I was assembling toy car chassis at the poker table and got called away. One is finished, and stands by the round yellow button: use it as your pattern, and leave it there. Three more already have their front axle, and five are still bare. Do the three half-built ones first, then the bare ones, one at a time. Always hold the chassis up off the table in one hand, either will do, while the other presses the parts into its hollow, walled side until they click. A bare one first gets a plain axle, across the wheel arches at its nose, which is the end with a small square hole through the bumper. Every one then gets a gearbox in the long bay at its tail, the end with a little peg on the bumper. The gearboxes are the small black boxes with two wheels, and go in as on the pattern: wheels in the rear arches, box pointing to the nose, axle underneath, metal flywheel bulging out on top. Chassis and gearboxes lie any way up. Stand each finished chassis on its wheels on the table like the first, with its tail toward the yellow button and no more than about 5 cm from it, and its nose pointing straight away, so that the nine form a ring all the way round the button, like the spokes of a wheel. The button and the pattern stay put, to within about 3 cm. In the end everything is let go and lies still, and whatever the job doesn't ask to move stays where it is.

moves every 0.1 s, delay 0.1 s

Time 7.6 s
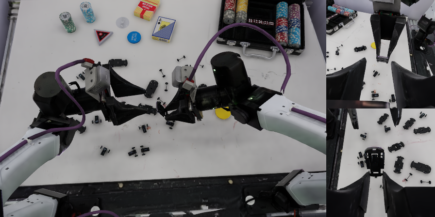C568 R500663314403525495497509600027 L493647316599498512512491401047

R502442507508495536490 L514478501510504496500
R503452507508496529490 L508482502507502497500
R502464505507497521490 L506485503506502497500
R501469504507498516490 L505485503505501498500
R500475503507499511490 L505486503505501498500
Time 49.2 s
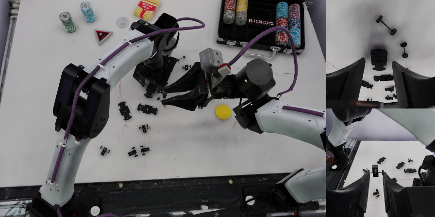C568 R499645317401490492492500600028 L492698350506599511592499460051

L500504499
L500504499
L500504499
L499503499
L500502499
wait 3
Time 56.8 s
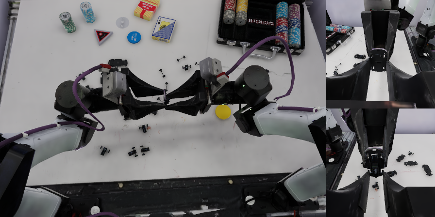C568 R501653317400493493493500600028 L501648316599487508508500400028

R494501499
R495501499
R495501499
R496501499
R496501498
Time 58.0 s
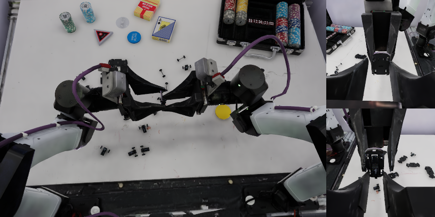C568 R499653316401494491491501600028 L501647317599487508508501400039

R502500502
R502500502 L500501500
R502500502
R509500502 L492502499
R516501502500501499490 L484503498499500501500
R523505504499502493490 L471508494496496506509
R528509502499501488490 L461515490493493511509
R527513499499501482490 L458523483489490517506
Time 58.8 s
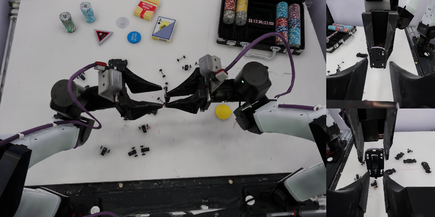C568 R505655320400500497497502600028 L494645317598490514514500401047

R525517499499501479490 L462533480485489521500
R523526502497502472490 L463551479477485527500
R525536502494503467490 L461566479470481531500
R531549505492507455490 L453579477464473540500
R538559506491509445490 L444582473461467547500
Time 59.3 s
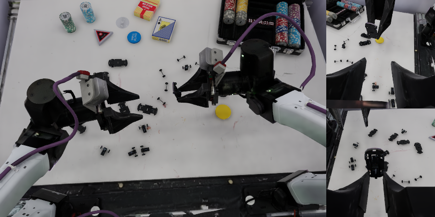C568 R510659324404527502502501600028 L484652311594514530532490406047

R542568507490511436490 L437585467459463554500
R545577505488512430490 L433590459456461558500
R547579501488512430490 L433591456456462558500
R549571502490512433490 L432586459460462555500
R545558504493511444490 L439572468468466546500
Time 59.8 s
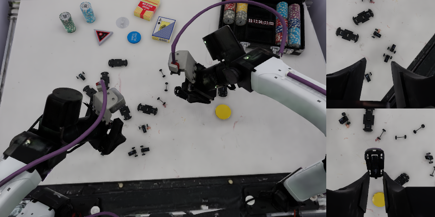C568 R520682331450586507517502598028 L468678300551576539574484434047

R539547505496510455490 L449557476477471537500
R529532501498508470490 L465538486487479524500
R520521499499506482490 L477528490493487514500
R511508498500504492490 L486524492496493508500
R504502498500502497490 L491524492496496504500
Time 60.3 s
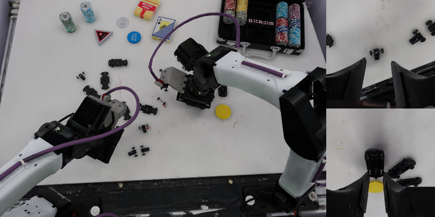C568 R530696333487599507524496597028 L457692295517594530589498455047

R501501497 L494523495497498503500
R500501496 L497521496497498501500
R500501495 L497516496
R499501495 L497513495
R500501495 L496511494
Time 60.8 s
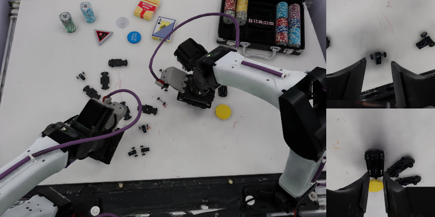C568 R530696333488599508524495597028 L457696296515594530590499457047

R500501496 L496510493
R500501496 L495511491497500502500
R501501497 L495511491497500502500
R502505496498500499490 L495509492497500502500
R503509496497500498490 L497505496
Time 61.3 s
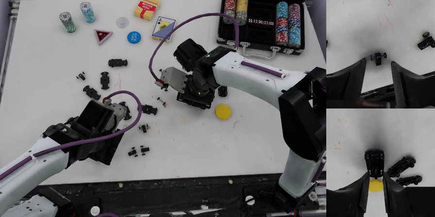C568 R530696333488599508525496597028 L456698294514595528590499457047

R503511496497500497490
R503513495496500497490
R503510496497500498490
R502506497
R501503499
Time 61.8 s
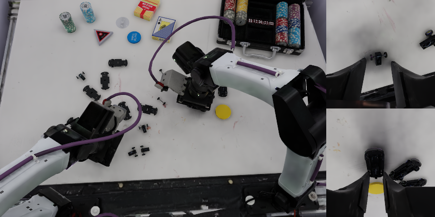C568 R530699332490599505525498597028 L456699294514595528590499457047

R501503499
R501503499
R501503499
R501503499
R501503499
R501502499
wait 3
R501501499500500500514 L500500499500500500460
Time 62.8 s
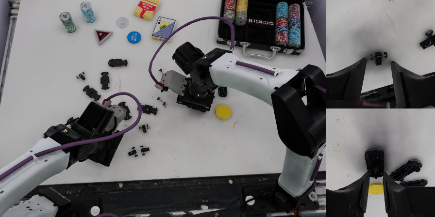C568 R530700332491599504525498597028 L456699294514595528590499457047

R501501499500500500510 L500500499500500500460
R501500500500500500510 L500500499500500500466
L500500500500500500490
R499499502 L500500500500500500491
R499499502 L500500500500500500491
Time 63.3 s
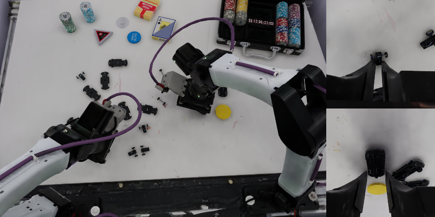C568 R531700331491600504525498597038 L456699294514595528590499457010

R499498502
R499498502
R497489504503500502500
R496480506505500504500
R496472506506501505500
R495465505506501506500
R492445502509507519509 L502493503503500498491
R489430499511513532509 L503487506506500496491
R484416494512518549506 L504480506507500495491
R481410492513520561500 L504475505505500496491
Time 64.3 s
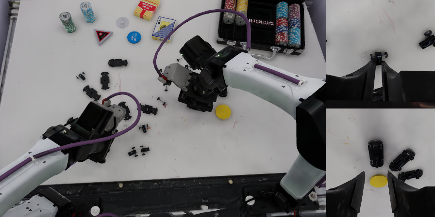C568 R530684331471595514534496594046 L457696295516594532590499457010

R472409491511513569500 L510460505506505492491
R465408491511506574500 L517445508507510487491
R460403491511493574500 L532425515514518476491
R460397488514483573500 L542414518519526468491
R462393486517473564500 L549413517521532463491
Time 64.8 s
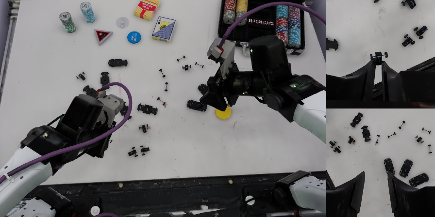C568 R524657327416544532544521587046 L463678300535584542586490449010

R466393481521467555500 L554413517524537460491
R470393477525462544500 L561410519527540457491
R474398473528460535500 L565403521531542454491
R476410472528462525500 L566398522535542452491
R476415471529465518500 L564395521537542452491
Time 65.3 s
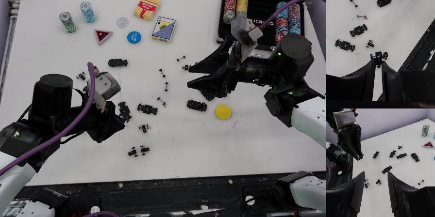C568 R513631325400494505504522597046 L480654308580546537553472420010

R480429474527475512500 L556401517535538455491
R484451475521484507500 L547408511532534460491
R493475482512493504500 L535419505529528466491
R497485491506497502500 L528428501526525470491
R499486495505499502500 L522439497523521475491
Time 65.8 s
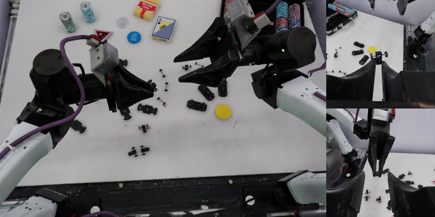C568 R507616319403486481481502598046 L496631318599498516515482403010

R499486497504500502500 L517447494521518479491
R495486496504500503500 L512454491518514484491
R491485496504500503500 L507457490517510488491
R488486496503500502500 L502464491514506492491
R489487498503502502500 L501474493511504495491
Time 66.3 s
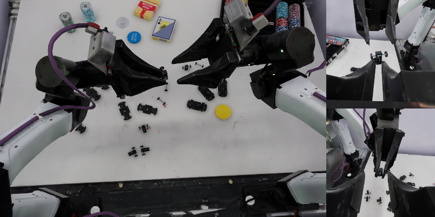C568 R505615317403486478478500597046 L501622318598480500499494400010

R492489502502503502500 L500483496507503497491
R496489503502504503500 L501488497505502498491
R498488504502504503500 L501489499505502499491
R499487503503504503500 L501490499504502499491
R499488503503504503500 L501491500504501499491
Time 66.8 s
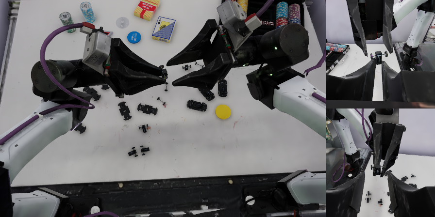C568 R504615316403487478477501597046 L501619317598478497497499400010

R499487503503503503500 L501495500
R499488502503503503500
R499491501502502502500
R500496500
hold
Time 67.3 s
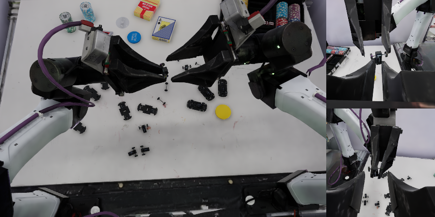C568 R503612317403485480481498598046 L501617316597478496496501400010

hold
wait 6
R497500499500495499500
R493500498501491499500
R491500497501491499500
R489504496500493498500
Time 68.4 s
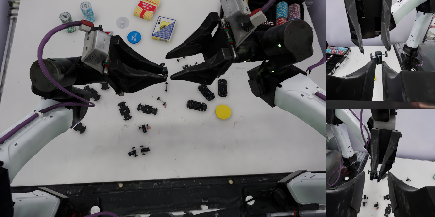C568 R501611317404484477477496597046 L501617316597478496496501400010

R492506494499495498500
R494503495500496498500
R497504498
R498505499
R499506499
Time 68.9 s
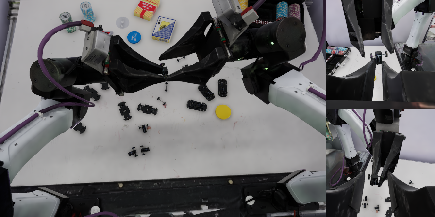C568 R500610316405484475475497597046 L501617316597478496496501400010

R499506499
R499506499
R499505499
R499505500
R498504501
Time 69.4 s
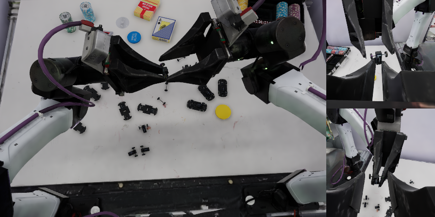C568 R500611316405486473473497596046 L501617316597478496496501400010

R499502501
hold
hold
hold
R500499500500501501460
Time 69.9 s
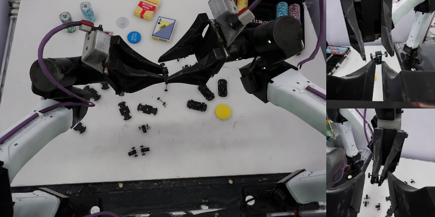C568 R500612316405486472472498596046 L501617316597478496496501400010

R500499500500501501460
R500499500500501501467
R500499500500501501473
R500499500500501501473
R500499500500501501473
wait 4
L500500500500500500514
L500500500499500500509
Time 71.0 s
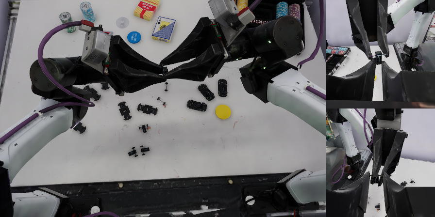C568 R500612316405486473473497596028 L501617316597478496496501400011

L500501500499500500507
R501502500
R501503500
R501503499
R501502499
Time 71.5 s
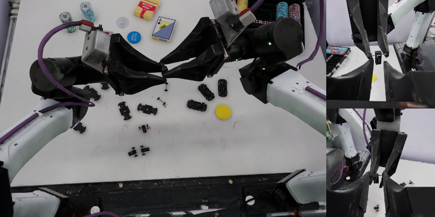C568 R499611316405485473474496596028 L501617316597478496496501400018

R501502499 L499500500
hold
L492501499
L484501497500500501500
L471513505499496506540
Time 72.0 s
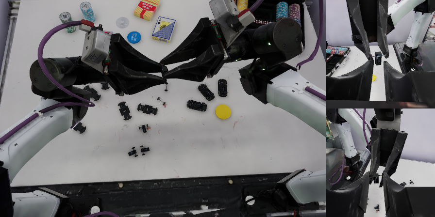C568 R499612316405485474474497596028 L500617317597478497497500400024

L460527513498493512540
L460538516498491517530
L468543516498492520500
L476547516498493522500
L479549518497493523500
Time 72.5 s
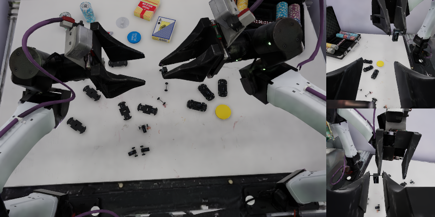C568 R499612316405485474474497596028 L489626325599493511511497401059

L477552525498492528500
L474558529498491533500
L470573538497490543500
L464590545494490553500
L460601547493493562500
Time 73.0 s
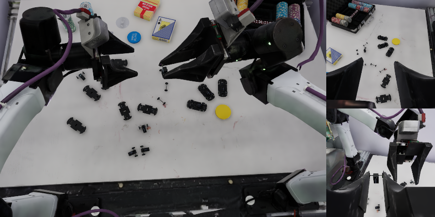C568 R499612316405485474474497596028 L482641341593528526526502403059

L458602542492498566500
L460595535490507566500
L461586535490512564500
L462575535489515557500
L463569531487516552500
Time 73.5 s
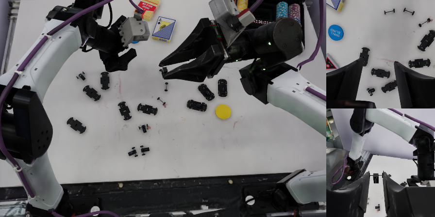C568 R499612316405485473473497596028 L471677364546587518520509403059

L468554520487515539500
L475540513488513529500
L481523499490510518500
L488511496493507510500
L494507491494505504500
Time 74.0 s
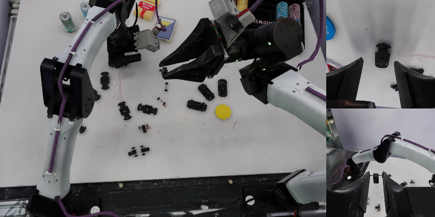C568 R499612316405485473473497596028 L463696373511599504507503400059

L500507494496504500500
L503511496497503499500
L504513497497503498500
L504512497497503498500
L505510497497503498500
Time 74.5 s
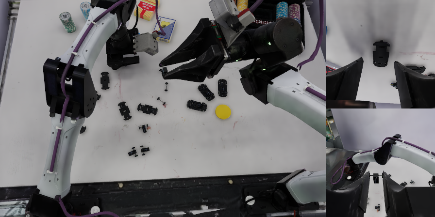C568 R499612316405485473473497596028 L462697373509600502505502400059

L505507497498503497500
L505505497498502497500
L505502498499502497500
L505502497498502497500
L505502497498502497500
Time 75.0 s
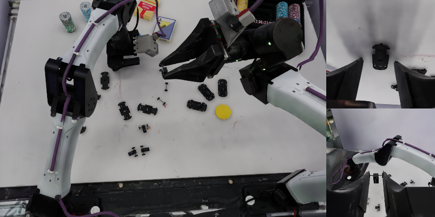C568 R499612316405485473473497596028 L462699373508600502505501400059

L505502497498502497500
L504502497498501497500
L503502497
L502502498
L500502498
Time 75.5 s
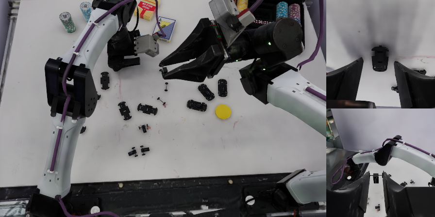C568 R499612316405485473473497596028 L463699373511599501503500400059

L499501498
hold
hold
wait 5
R508501503 L499501499500500501460
R515502504 L499501499500500501460
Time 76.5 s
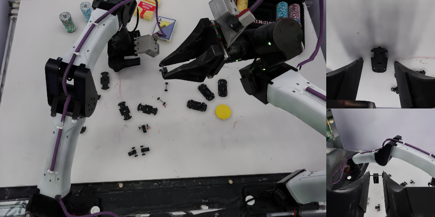C568 R500612316405485473473497596028 L463700372512599499503499400038

R529519506500502498490 L499501500500500501460
R539535508500505497490 L500499502501500500473
R533558504499509495490 L500499502501500500473
R522569499501511494490 L500499502501500500473
R503562495503510495490 L500493503502500500490
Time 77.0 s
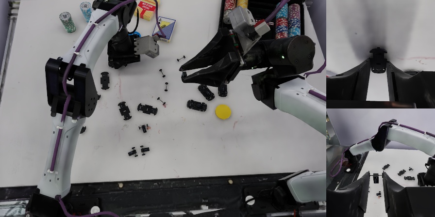C568 R512628318402489483482505598028 L463700372512599499503499400028

R491551497505510496490 L500487504504500499490
R483531504505509498490 L500480500504500499490
R481519506503507498490 L499474495504500499490
R487507508503506499490 L505457481504500491490
R492503509503505500490 L512441471505500482490
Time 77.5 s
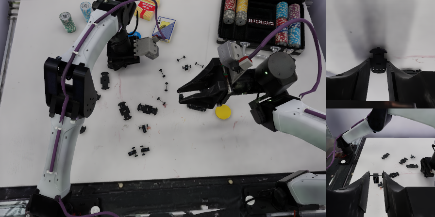C568 R508641315401494488488503599028 L462699368511599496503495400028

R496500508502503500490 L528424460508499465490
R497499506502502500490 L544413457512498451490
R497499504 L555416452512497440490
R497499504 L561422452510497434490
R497498504 L565430455508497431490
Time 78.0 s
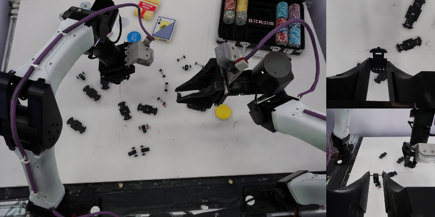C568 R508642317401494491491502600028 L472676343554584500504497400028

R498497503 L567432456507498430490
R498497502 L561434464508499437490
R499497502 L553432474509500443490
R499499501 L547432483511502451490
L541437482510503456490
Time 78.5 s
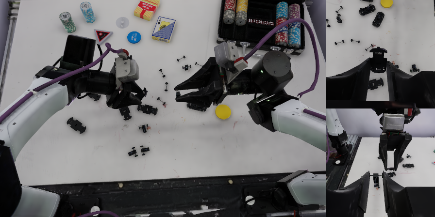C568 R507641317401494491491500600028 L490665326594534509511495401028

L536442478509503460490
L532442476509503462490
L527442476510503465490
L524442476511502467490
R495499500 L519447478510502472490
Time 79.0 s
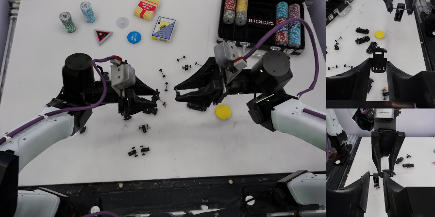C568 R507642317401494491491501600028 L498659321599509510510494401028

R491499499 L514455483509502477490
R489500499 L509463491508500483490
R490501500 L504469500508498488490
R494502502 L501476503506497492490
R497501503 L500483503504497494490
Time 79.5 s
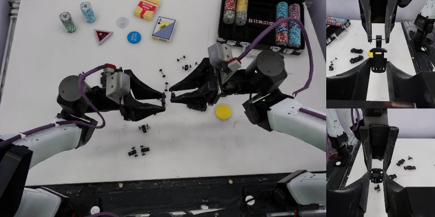C568 R504641316401494490490501600028 L501651316600492506505498400028

R499501502 L500487504503497495490
L500489504503497496490
L501491504503498497490
L501494503502498498490
L501497502
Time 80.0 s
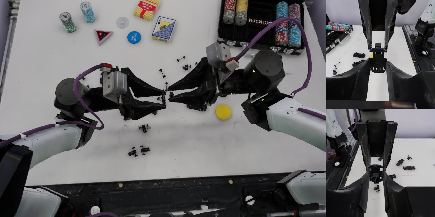C568 R503642317401494491491501600028 L501648316599488507507500400028

L500498501
hold
hold
hold
R497499499502500500490
R494498499503500500490
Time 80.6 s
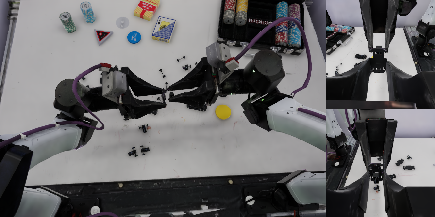C568 R503642317401494491491501600028 L501647317599488508508501400028

R492498499
R492497501
R491497502
R490499500
R490499500
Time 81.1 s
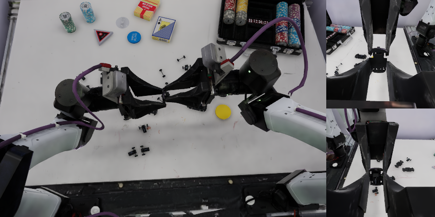C568 R500641317401495491492498600028 L501647317599488508508501400028

R489499500499500500490
R491499499
R493499499
R494499498 L501501498
R495499498 L501500498
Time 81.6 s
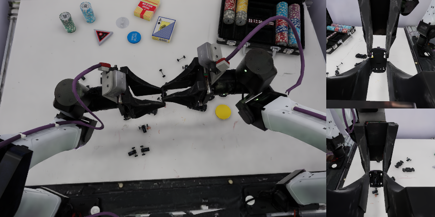C568 R499641317400495492492499600028 L501647317599488509509501400028

R495499498 L501500498
R495499498 L502500498
R495499498 L502500498
R495499498 L502500498
R495499498 L502500498500501500514
R495498498 L501500498500501500510
R495499498 L501500498500501500510
R497498500
R500498502
R500498502
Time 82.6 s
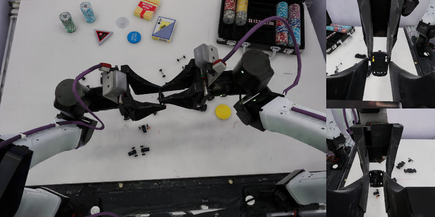C568 R497641316401495491491500600028 L501647317599488508508501400038

hold
hold
R508500501 L492500500
R516501501499501500490 L485501500499500501500
R529510501490510494490 L472506505494495505513
R541521499481518488490 L461510510489490509513
